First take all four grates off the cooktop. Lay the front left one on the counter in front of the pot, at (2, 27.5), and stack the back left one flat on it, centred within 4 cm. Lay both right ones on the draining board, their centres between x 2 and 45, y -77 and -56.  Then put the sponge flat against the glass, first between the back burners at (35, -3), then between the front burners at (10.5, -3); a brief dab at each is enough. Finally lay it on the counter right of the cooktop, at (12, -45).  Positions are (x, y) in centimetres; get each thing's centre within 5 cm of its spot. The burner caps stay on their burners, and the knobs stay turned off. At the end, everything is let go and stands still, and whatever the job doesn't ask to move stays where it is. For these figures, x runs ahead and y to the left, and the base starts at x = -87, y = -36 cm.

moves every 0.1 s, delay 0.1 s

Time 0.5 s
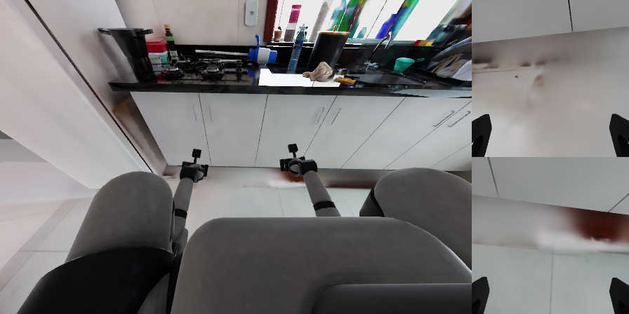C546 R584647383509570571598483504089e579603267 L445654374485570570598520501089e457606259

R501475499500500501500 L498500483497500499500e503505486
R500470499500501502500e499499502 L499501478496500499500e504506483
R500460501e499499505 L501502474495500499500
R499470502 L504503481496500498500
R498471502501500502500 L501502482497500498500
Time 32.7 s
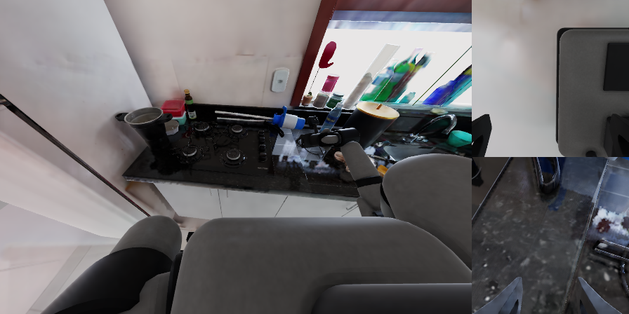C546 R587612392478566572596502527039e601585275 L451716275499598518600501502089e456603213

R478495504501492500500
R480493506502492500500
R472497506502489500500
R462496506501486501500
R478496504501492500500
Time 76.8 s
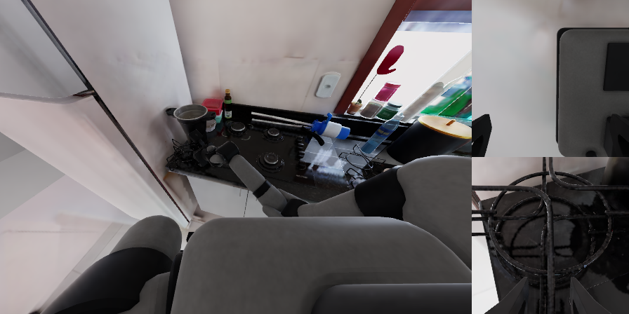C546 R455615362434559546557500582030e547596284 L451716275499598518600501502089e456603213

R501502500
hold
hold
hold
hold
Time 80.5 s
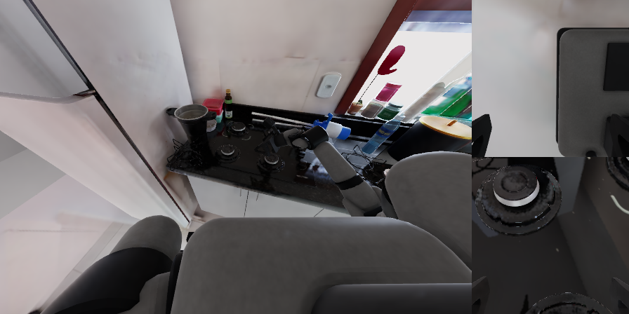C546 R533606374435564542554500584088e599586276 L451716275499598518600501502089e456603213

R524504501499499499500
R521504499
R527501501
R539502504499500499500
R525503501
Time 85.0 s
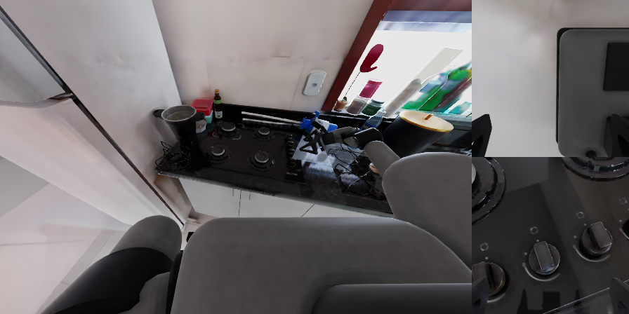C546 R588610382436567538552501585088e612573272 L451716275499598518600501502089e456603213

B499484481
B500484481
B500485481
B500485481
B499485481
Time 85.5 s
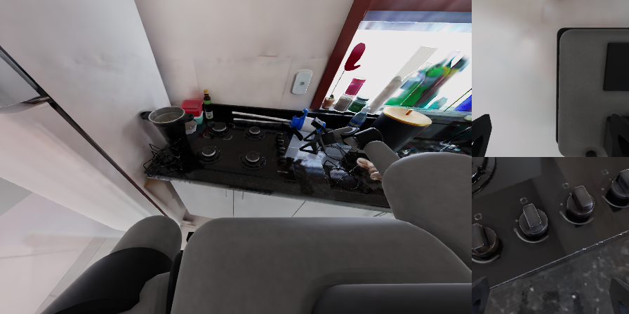C546 R588610382436567538552501585088e612573272 L451716275499598518600501502089e456603213

B499485482
B499484482
B499485481
B499485481
B499485481
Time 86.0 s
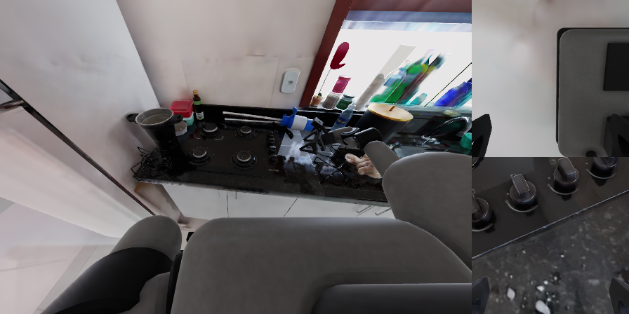C546 R588610382436567538552501585088e612573272 L451716275499598518600501502089e456603213

B499485481
B499484481
B499484481
B499484481
B499485481
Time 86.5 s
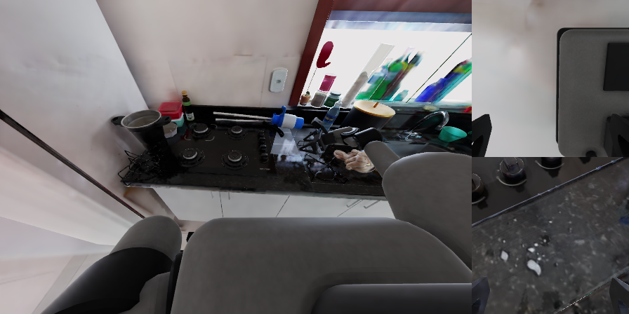C546 R588610382436567538552501585088e612573272 L451716275499598518600501502089e456603213

B499485482
B499485481
B499485481
B498485481
B498485481
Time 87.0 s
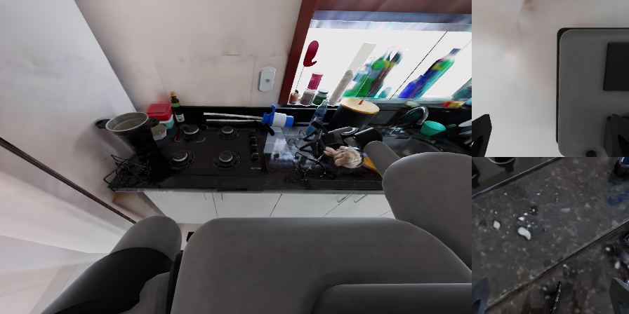C546 R588610382436567538552501585088e612573272 L451716275499598518600501502089e456603213

B498485481
B498485482
B498485482
B497485481
B497484481
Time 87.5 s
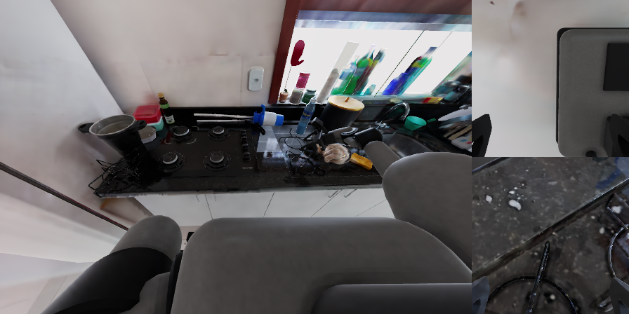C546 R588610382436567538552501585088e612573272 L451716275499598518600501502089e456603213

B497484481
B498484481
B498485481
B498485481
B498485481
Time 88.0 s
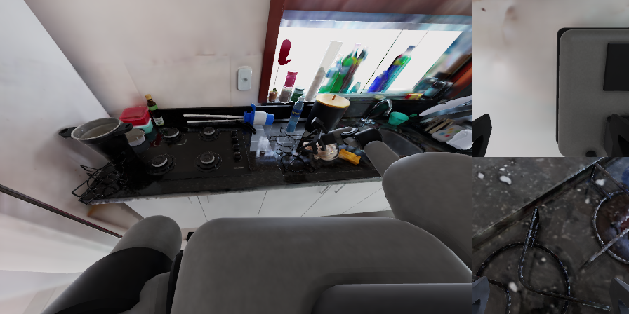C546 R588610382436567538552501585088e612573272 L451716275499598518600501502089e456603213

B498485481
B497485482
B497485482
B497485481
B498484481
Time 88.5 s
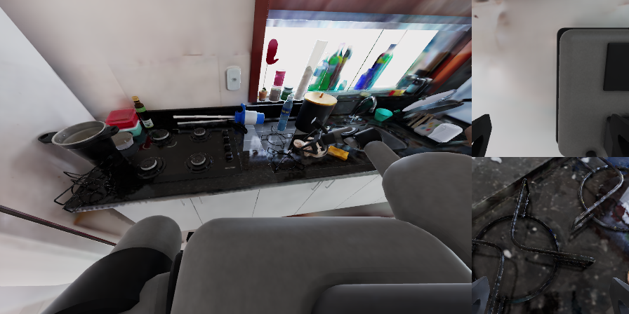C546 R588610382436567538552501585088e612573272 L451716275499598518600501502089e456603213

B498484481
B498484481
B498484481
B498485481
B498485481
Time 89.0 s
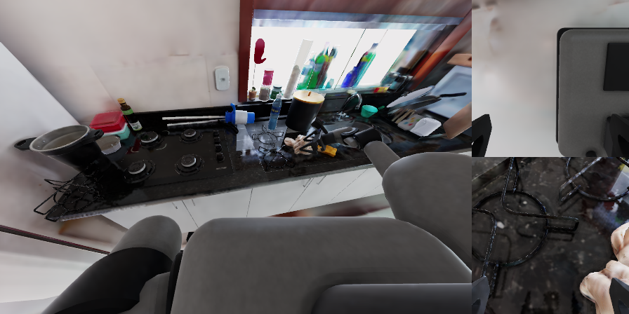C546 R588610382436567538552501585088e612573272 L451716275499598518600501502089e456603213

B497485482
B497485481
B497484481
B498484481
B501484486
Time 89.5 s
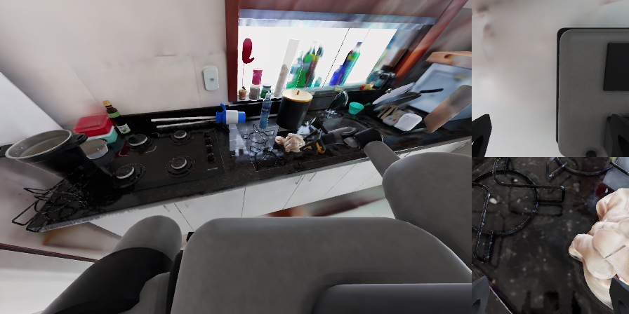C546 R588610382436567538552501585088e612573273 L451716275499598518600501502089e456603213

B504484492
B506484496
B508484497
B509484498
B510484498
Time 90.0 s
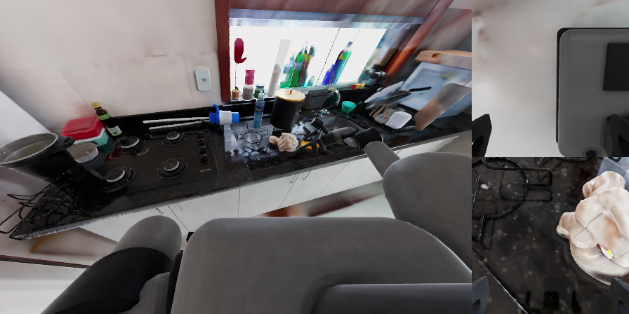C546 R588610382436567538552501585088e612573272 L451716275499598518600501502089e456603213

B510484498
B510484498
B510484498
B510484498
B510484498
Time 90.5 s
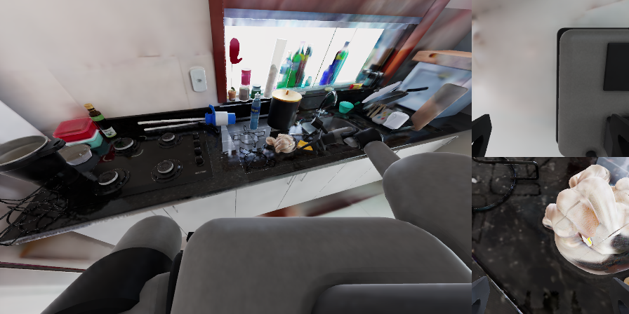C546 R588610382436567538552501585088e612573272 L451716275499598518600501502089e456603213

B510484498
B510484498
B510484498
B510484498
B510484498
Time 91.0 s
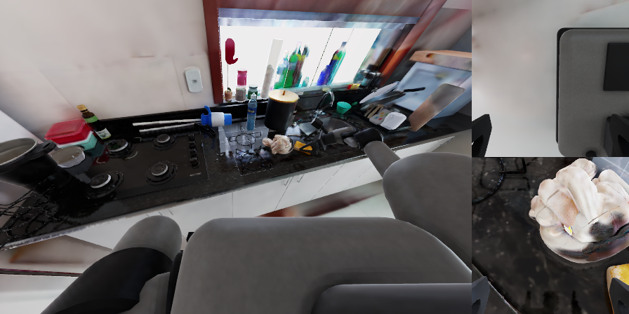C546 R588610382436567538552501585088e612573272 L451716275499598518600501502089e456603213

B510484498
B510484498
B510484498
B511484498
B511484498
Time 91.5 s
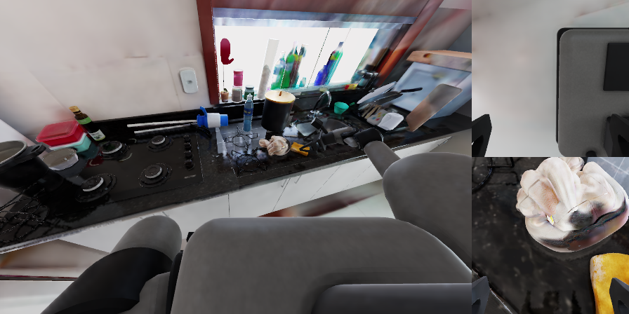C546 R588610382436567538552501585088e612573272 L451716275499598518600501502089e456603213

B511484498
B510484498
B510484498
B510484498
B510484498
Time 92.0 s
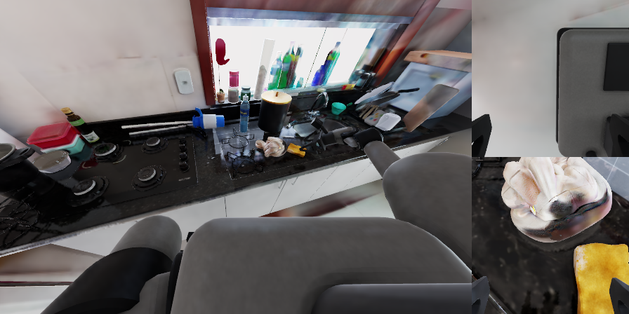C546 R588610382436567538552501585088e612573272 L451716275499598518600501502089e456603213

B510484498
B510484498
B510484498
B510484498
B510484498
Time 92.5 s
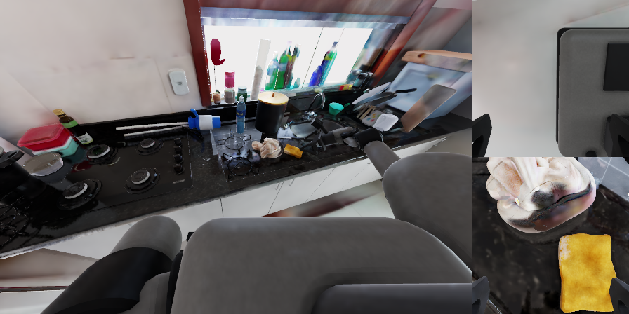C546 R588610382436567538552501585088e612573272 L451716275499598518600501502089e456603213

B510484498
B510484498
B510484498
B511485498
B508489499
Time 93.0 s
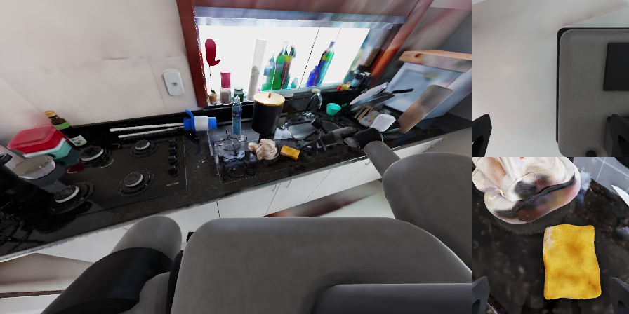C546 R588610382436567538552501585088e612573272 L451716275499598518600501502089e456603213

B506493499
hold
hold
hold
hold
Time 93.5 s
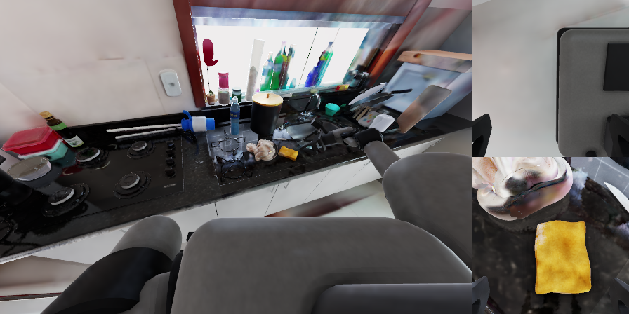C546 R588610382436567538552501585088e612573273 L451716275499598518600501502089e456603213

R497506505
R493513510
R488520516500499499500
R484523521
R488515519
R490513515
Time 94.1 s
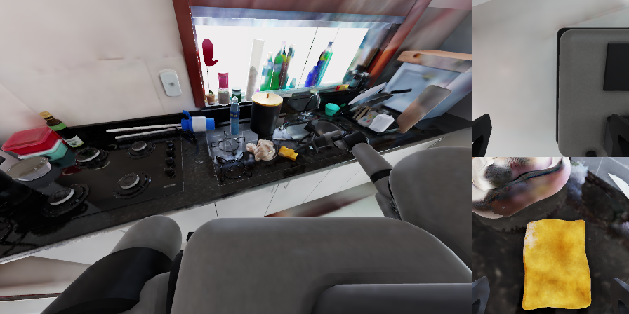C546 R585620387437568537551501586088e607575278 L451716275499598518600501502089e456603213

R491517513
R492522510
R491523506
R494517504
R496512504
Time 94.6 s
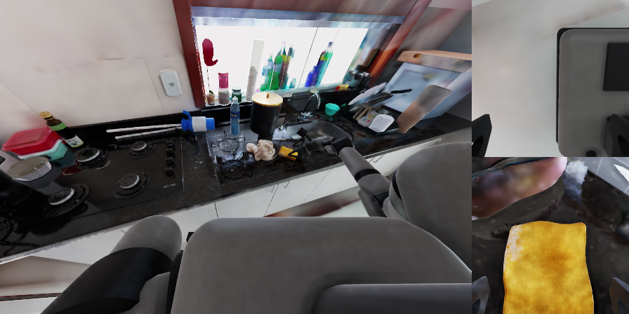C546 R582630391437568537551501586088e601577284 L451716275499598518600501502089e456603213

R497508504
R497508503
R497505502500499500463
R498501502500499500463
R499498502500499500476
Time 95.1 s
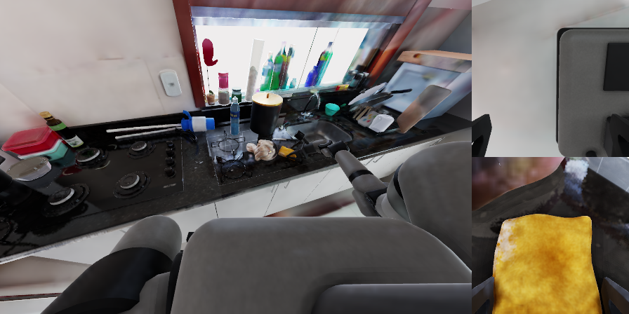C546 R581635392437568537552501586068e598578285 L451716275499598518600501502089e456603213

R499497502501500500492
R498498501500500500492
R498499500500500500492
R499488500
R499477500
R498459500
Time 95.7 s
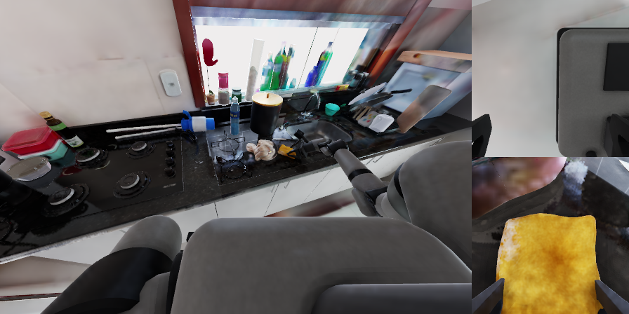C546 R580632393436567538551500586061e599577285 L451716275499598518600501502089e456603213

R499449498
R494447497
R492451496
R493464496
R495474497
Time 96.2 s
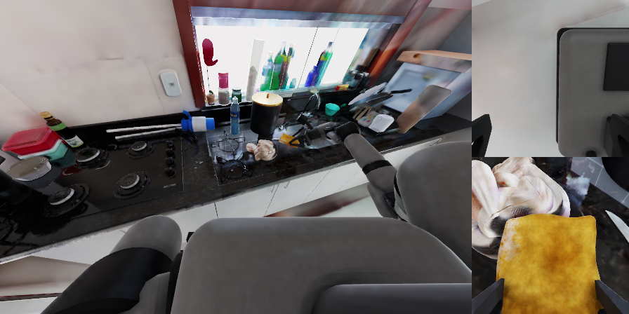C546 R576610392436568537551500586061e605573283 L451716275499598518600501502089e456603213

R499488498
R501495499
R501498499
R501498499
R501498499
R501498499
R501498499
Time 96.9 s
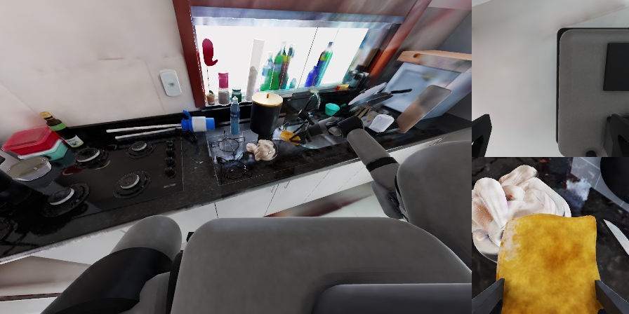C546 R575606391437568537551500586061e607571282 L451716275499598518600501502089e456603213

hold
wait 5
B501504503
B500509506
B500514508
B500518508
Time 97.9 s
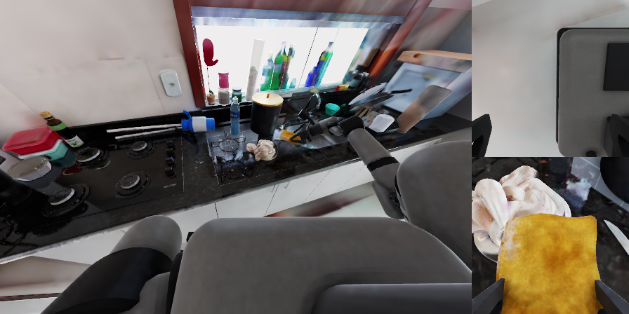C546 R575605391437568537551501586060e607571282 L451716275499598518600501502089e456603213

B500519508
B500520509
B500520509
B500520509
B500520509
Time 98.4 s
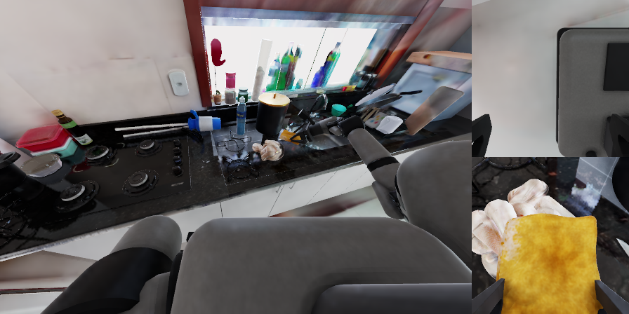C546 R575605391437568537551501586060e607571282 L451716275499598518600501502089e456603213

B500519509
B500519509
B500519509
B500519509
B500519509
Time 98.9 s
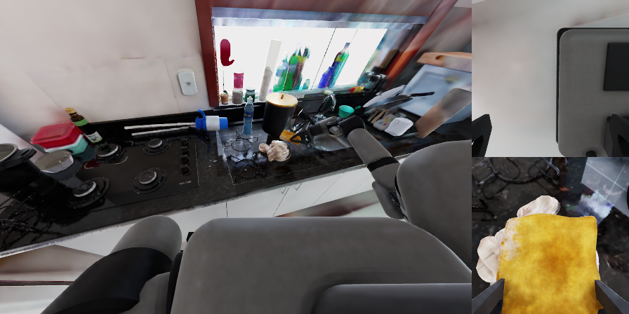C546 R575605391437568537551501586060e607571282 L451716275499598518600501502089e456603213

B500519509
B500519509
B500519509
B500520509
B500520509
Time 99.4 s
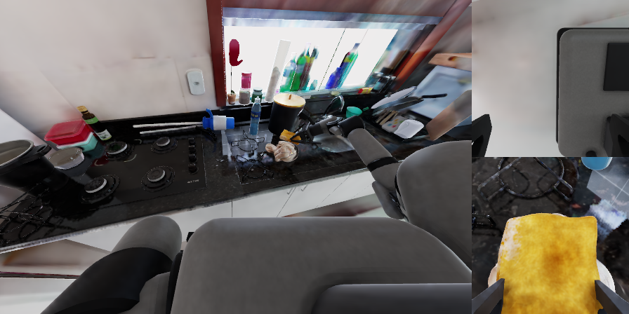C546 R575605391437568537551501586060e607571282 L451716275499598518600501502089e456603213

B501520509
B501519509
B501519509
B500519509
B500519509
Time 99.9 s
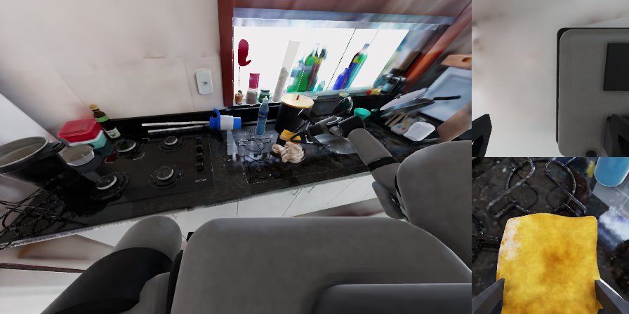C546 R575605391437568537551501586060e607571282 L451716275499598518600501502089e456603213

B500519509
B500519509
B500519509
B500519509
B500520509
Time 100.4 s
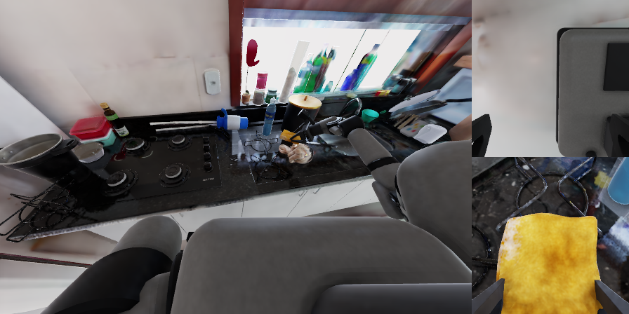C546 R575605391437568537551501586060e607571282 L451716275499598518600501502089e456603213

B500520509
B500520509
B500519509
B500519509
B500519509
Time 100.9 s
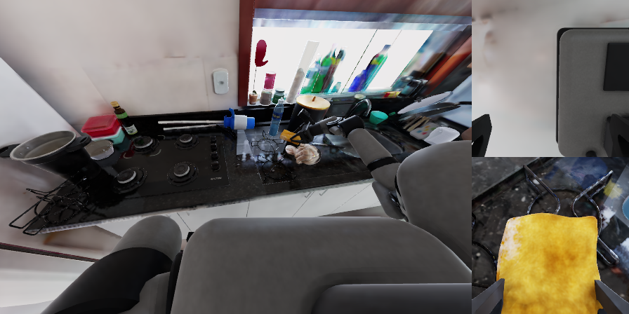C546 R575605391437568537551501586060e607571282 L451716275499598518600501502089e456603213

B500519509
B500519509
B501519509
B501519509
B501519509
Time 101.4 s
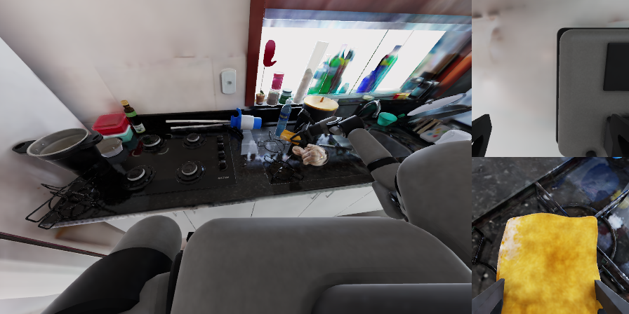C546 R575605391437568537551501586060e607571282 L451716275499598518600501502089e456603213

B500520509
B500520509
B500520509
B500519508
B500519509
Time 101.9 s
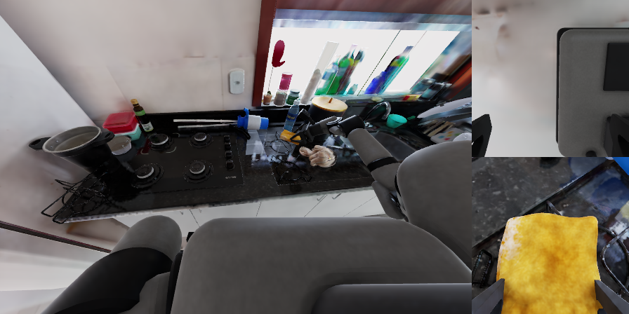C546 R575605391437568537551501586060e607571282 L451716275499598518600501502089e456603213

B500519509
B500519509
B500519509
B500519509
B500519509
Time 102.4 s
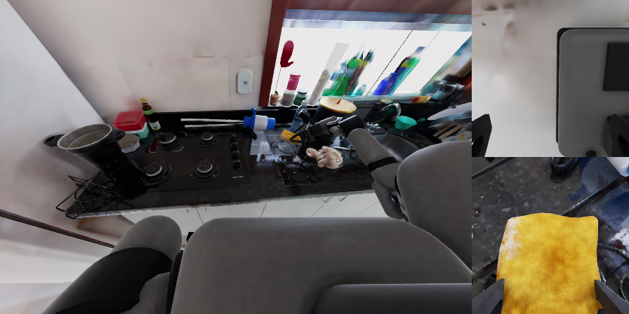C546 R575605391437568537551501586060e607571282 L451716275499598518600501502089e456603213

B501519509
B501519509
B501519509
B500519509
B500519509
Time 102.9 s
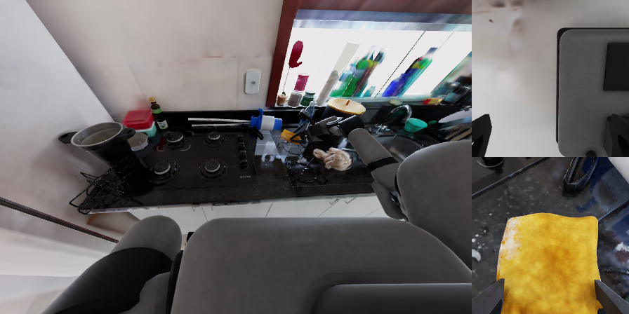C546 R575605391437568537551501586060e607571282 L451716275499598518600501502089e456603213

B500519509
B500520509
B500520509
B500520509
B500519509
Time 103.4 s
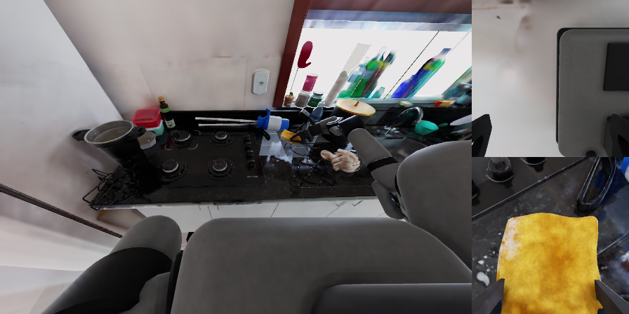C546 R575605391437568537551501586060e607571282 L451716275499598518600501502089e456603213

B500519509
B500519509
B500519509
B500519509
B500519509
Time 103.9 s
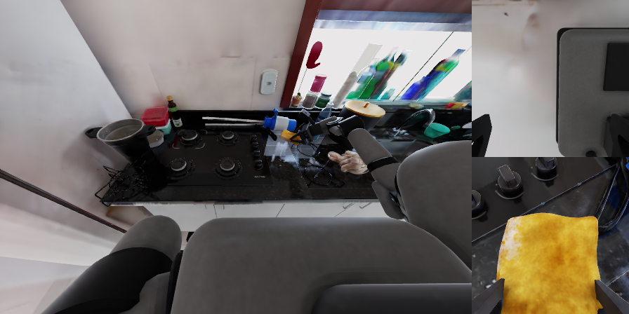C546 R575605391437568537551501586060e607571282 L451716275499598518600501502089e456603213

B500519508
B500519509
B500519509
B500519509
B500519509
